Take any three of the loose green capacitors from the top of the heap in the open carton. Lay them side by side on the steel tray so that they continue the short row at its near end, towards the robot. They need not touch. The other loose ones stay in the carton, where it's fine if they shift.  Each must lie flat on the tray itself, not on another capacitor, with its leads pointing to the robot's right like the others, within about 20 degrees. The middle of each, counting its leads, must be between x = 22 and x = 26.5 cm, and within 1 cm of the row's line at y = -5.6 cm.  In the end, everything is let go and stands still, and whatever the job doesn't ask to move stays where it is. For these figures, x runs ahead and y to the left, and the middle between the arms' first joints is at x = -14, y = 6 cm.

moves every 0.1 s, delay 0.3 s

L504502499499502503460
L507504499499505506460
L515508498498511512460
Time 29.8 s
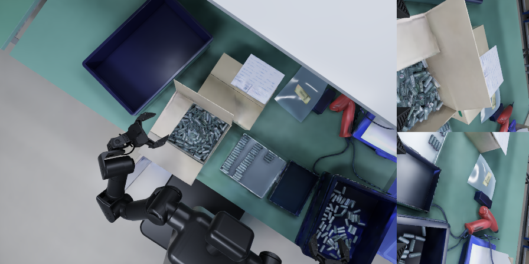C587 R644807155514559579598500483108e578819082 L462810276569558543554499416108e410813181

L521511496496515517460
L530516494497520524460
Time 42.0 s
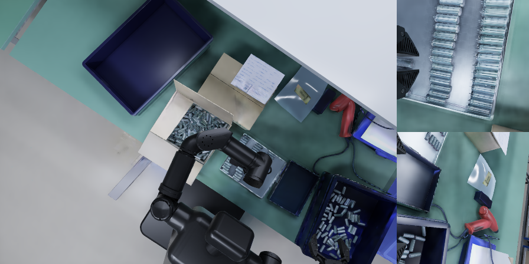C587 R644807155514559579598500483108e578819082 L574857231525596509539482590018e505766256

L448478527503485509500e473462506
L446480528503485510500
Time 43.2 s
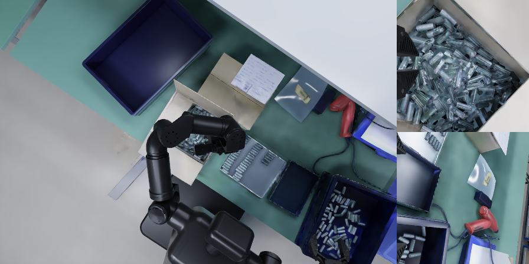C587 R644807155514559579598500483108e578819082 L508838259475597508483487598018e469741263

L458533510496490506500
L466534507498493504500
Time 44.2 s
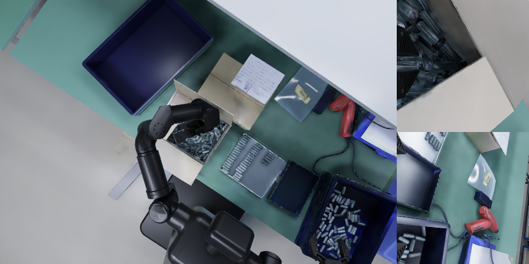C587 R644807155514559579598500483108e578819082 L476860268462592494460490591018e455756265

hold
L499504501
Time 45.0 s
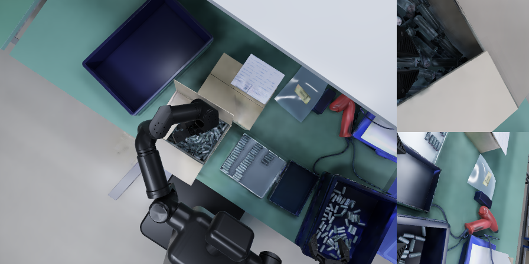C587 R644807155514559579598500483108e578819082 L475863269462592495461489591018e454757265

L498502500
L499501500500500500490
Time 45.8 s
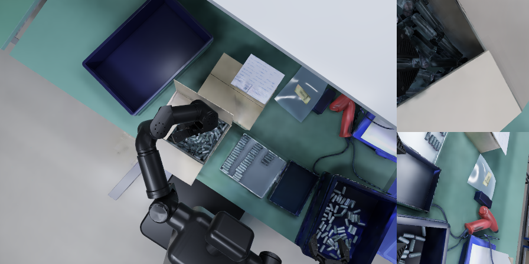C587 R644807155514559579598500483108e578819082 L474865269462592495461489591013e455757266

hold
hold
Le503496500
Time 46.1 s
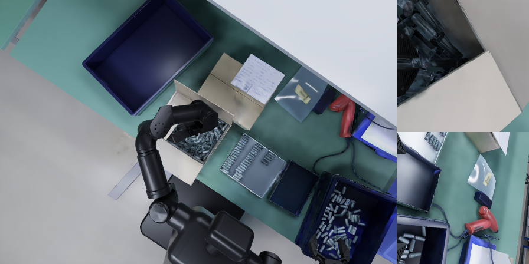C587 R644807155514559579598500483108e578819082 L474865269462592495461489591013e455757266

Le503496500
hold
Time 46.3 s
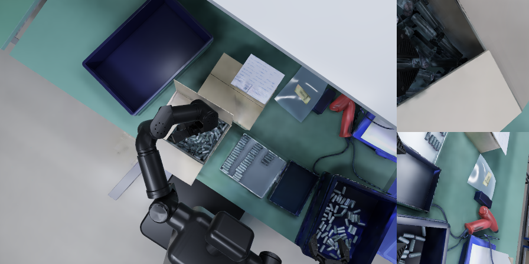C587 R644807155514559579598500483108e578819082 L474865269462592494461490592013e455757266

hold
hold
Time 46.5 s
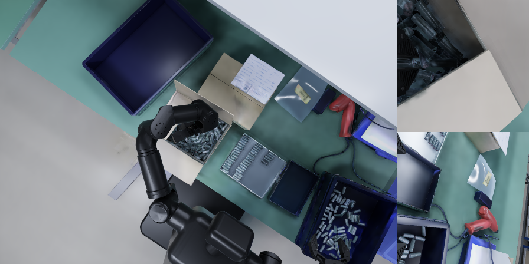C587 R644807155514559579598500483108e578819082 L474865269462592494461490592013e455757266

L502496499
L505491499
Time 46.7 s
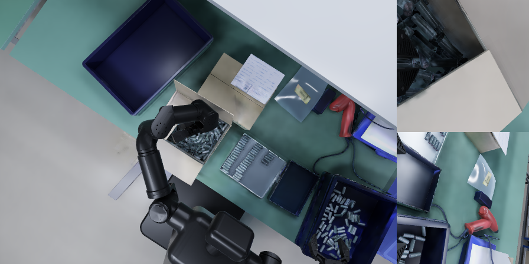C587 R644807155514559579598500483108e578819082 L474865269462592494461490592013e455756266

L511480500500498500500
L516471500500497500500
L526462500500491499500
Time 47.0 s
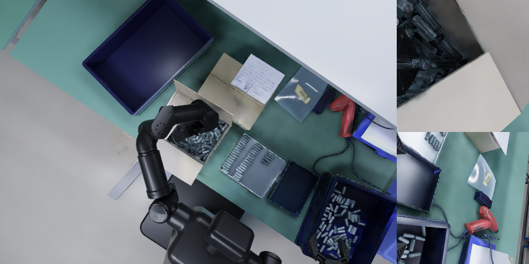C587 R644807155514559579598500483108e578819082 L475864268462592494461490591013e456755266

L533457497499485498500
L540461496500478496500
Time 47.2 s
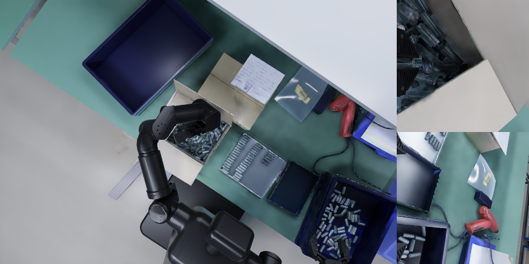C587 R644807155514559579598500483108e578819082 L478859267463592492459491591013e458752265

L544466492499473495500
L547475488499472495500
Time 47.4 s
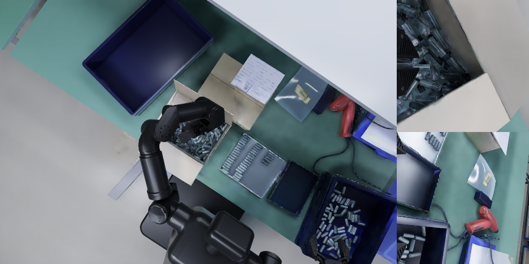C587 R644807155514559579598500483108e578819082 L484851265464593487451494587013e461747264

L550483486499472496500
L550490482499473496500
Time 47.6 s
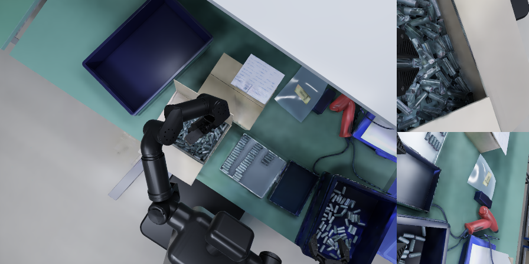C587 R644807155514559579598500483108e578819082 L493843263471593479436497577013e464740263

L550494481499473495500
L550500477499473494500
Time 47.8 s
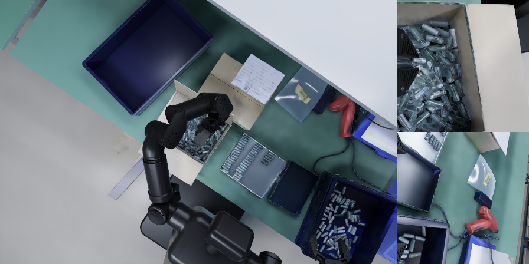C587 R644807155514559579598500483108e578819082 L505839259480594472421502561013e467735261

L550505476500473494500
L549510473501473495500
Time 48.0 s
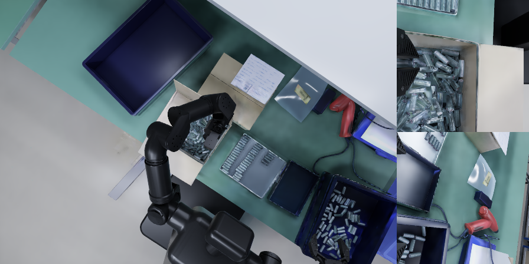C587 R644807155514559579598500483108e578819082 L516837255490594468410505544013e469732260

L549513472501474495500e503496498
L547514470501475494500e506500499
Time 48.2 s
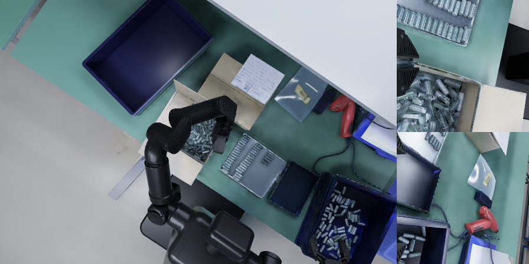C587 R644807155514559579598500483108e578819082 L527837251502594467403510524013e470729258

L549514468501474494500
L547517469503475495500
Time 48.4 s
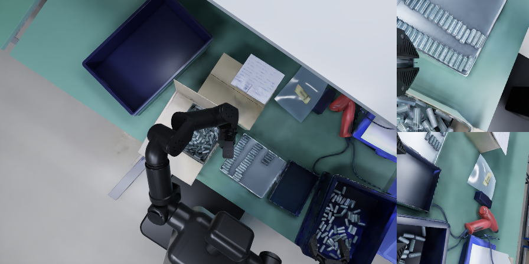C587 R644807155514559579598500483108e578819082 L538840246512594470401514503013e471727257

L547519469503475495500
L545522469503475496500e537520501
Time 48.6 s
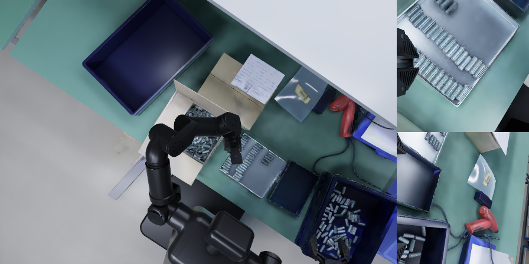C587 R644807155514559579598500483108e578819082 L549843241523594474403519483013e473727257

L545525469504475496500e541532503
L544528467503476495500
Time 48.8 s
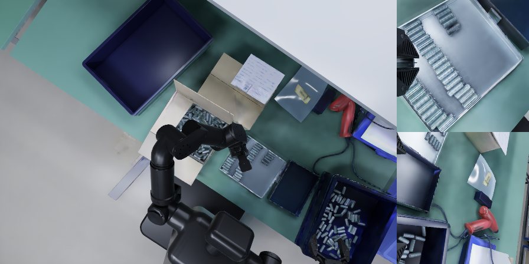C587 R644807155514559579598500483108e578819082 L560846236532593482410524464013e480727256

L544529469503476496500
L538529478503480497500
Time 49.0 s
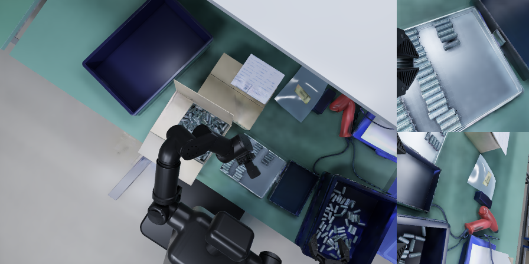C587 R644807155514559579598500483108e578819082 L569851232537592493420528447013e488731255

L533528482502486497500e531554494
L524525490501490498500e517552499
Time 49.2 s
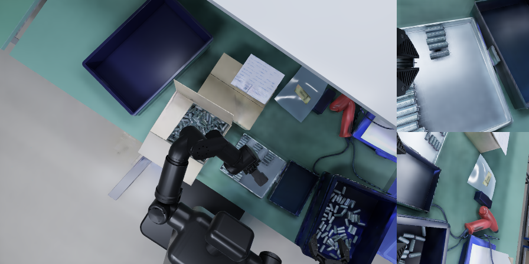C587 R644807155514559579598500483108e578819082 L578857226541591503432533434013e498738254

L519523487499492499500
L513514492500495499500
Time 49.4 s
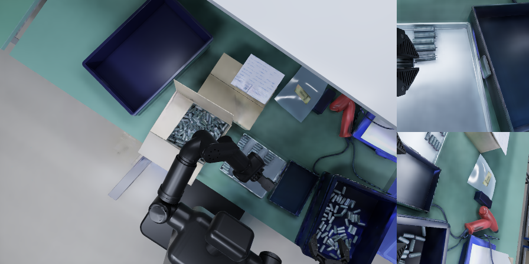C587 R644807155514559579598500483108e578819082 L586863222542590512442537427013e507747252

L507508496500497500500e501523500
L503503500e497518503
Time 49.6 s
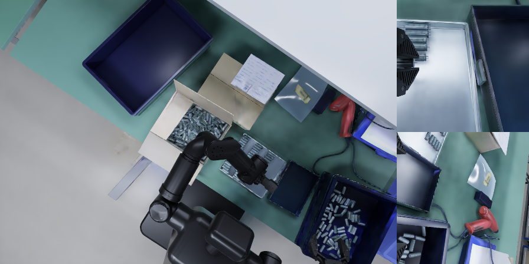C587 R644807155514559579598500483108e578819082 L590868220542589515448538423013e511756252

L502501497
L502499500
